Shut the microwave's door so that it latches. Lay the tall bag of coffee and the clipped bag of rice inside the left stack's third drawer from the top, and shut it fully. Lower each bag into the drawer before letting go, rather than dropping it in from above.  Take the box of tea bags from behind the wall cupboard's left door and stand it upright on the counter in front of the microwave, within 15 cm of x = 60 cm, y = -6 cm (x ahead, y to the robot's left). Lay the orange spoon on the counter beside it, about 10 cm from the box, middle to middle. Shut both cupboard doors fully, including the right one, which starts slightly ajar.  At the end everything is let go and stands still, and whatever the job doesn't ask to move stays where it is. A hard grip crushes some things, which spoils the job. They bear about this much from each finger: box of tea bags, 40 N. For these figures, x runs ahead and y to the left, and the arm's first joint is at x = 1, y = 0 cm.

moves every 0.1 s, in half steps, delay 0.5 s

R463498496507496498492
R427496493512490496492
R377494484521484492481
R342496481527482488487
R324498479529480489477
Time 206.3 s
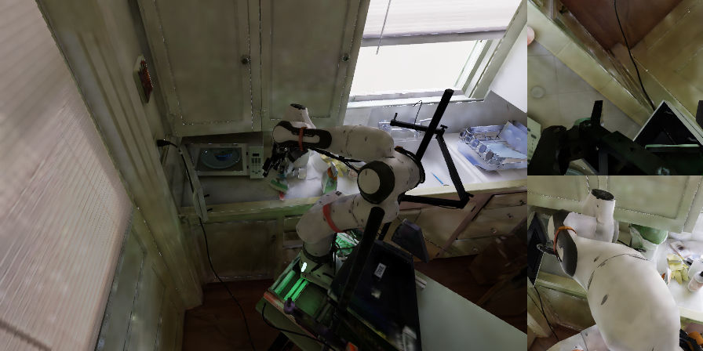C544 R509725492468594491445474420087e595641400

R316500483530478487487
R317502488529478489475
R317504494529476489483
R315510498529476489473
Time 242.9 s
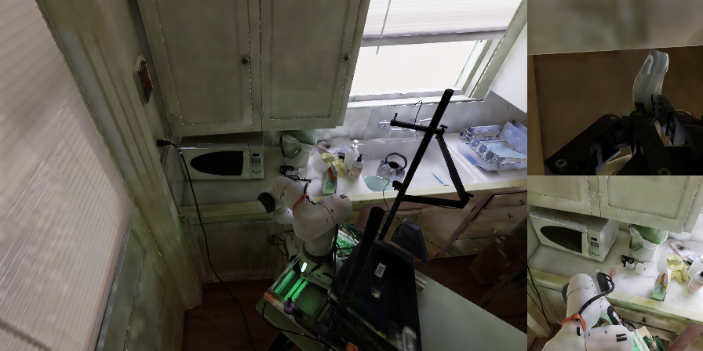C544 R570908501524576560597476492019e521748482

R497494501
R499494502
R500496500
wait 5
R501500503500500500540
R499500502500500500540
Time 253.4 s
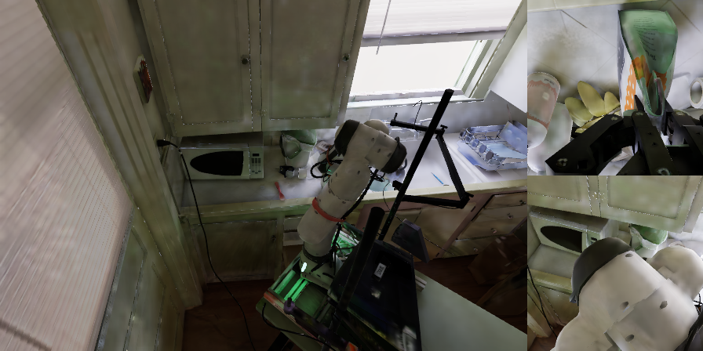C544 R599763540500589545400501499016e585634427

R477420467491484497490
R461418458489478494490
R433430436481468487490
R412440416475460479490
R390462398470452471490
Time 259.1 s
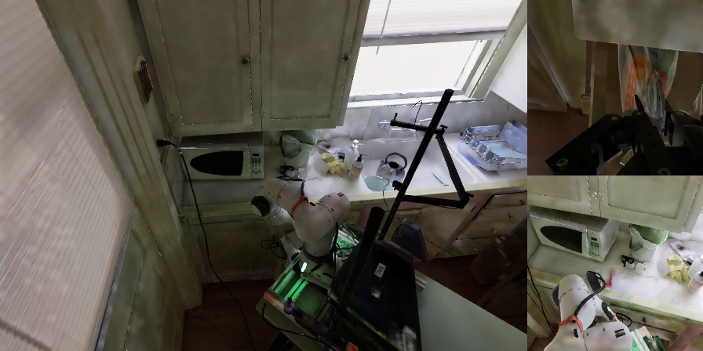C544 R553909500503582557598486515016e513747477

R499496497
R499496497
R499496497
R498496499
R496496499
R496496501
R497496501
R497496501
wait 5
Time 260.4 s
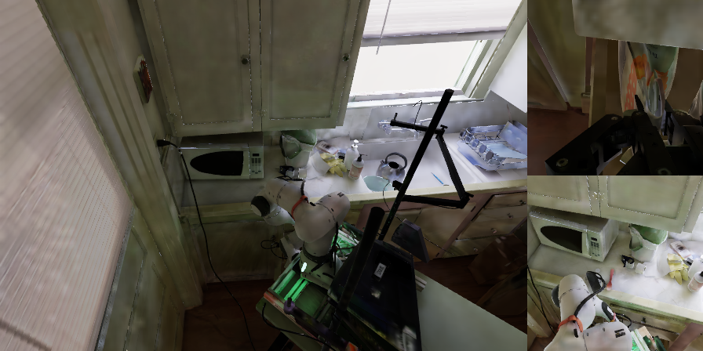C544 R553909499503582557598486515016e513746477

hold
R500502500500500500524
R502502501500500500524
R502502501500500500523
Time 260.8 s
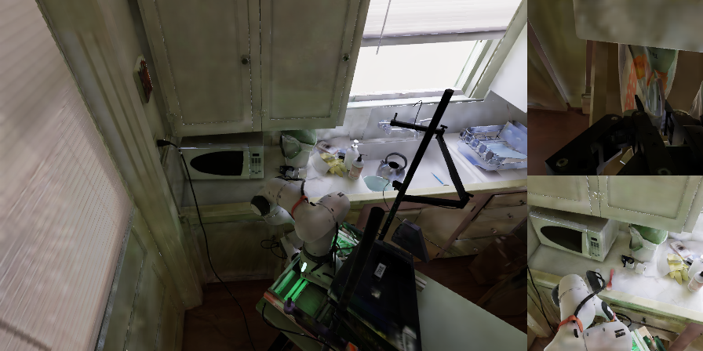C544 R553909499503582557598486515016e513746477

R502502501500500500515
R502502501500500500507
hold
hold
hold
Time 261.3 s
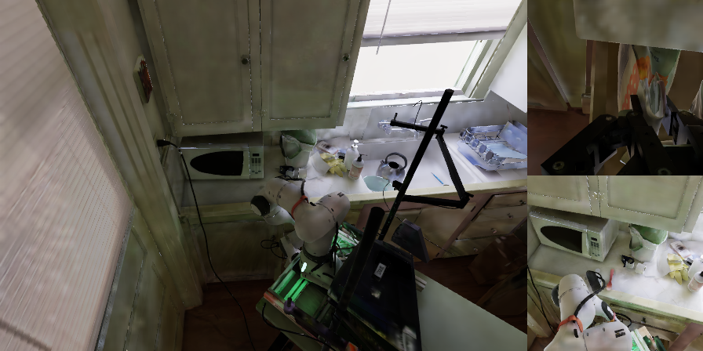C544 R553909499503582557598486515028e513746477

hold
hold
hold
hold
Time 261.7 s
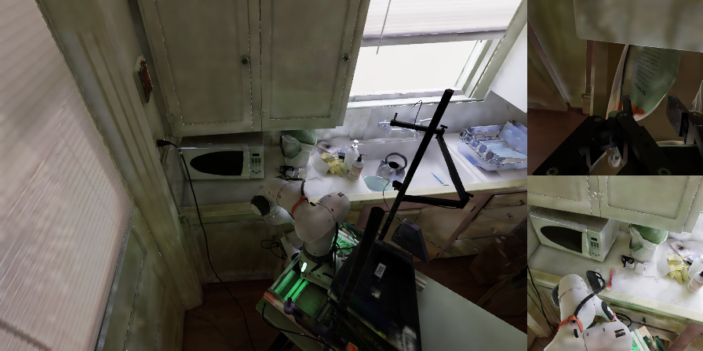C544 R553909499503582557598486515039e513746477

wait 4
R501482477496502494500
R502462456490504491500
R502444423476510484492
R495428399466516476492
R497422370453520472482
R497418349445522469488
R508432336444522471480
R515448334446522474488e496462511
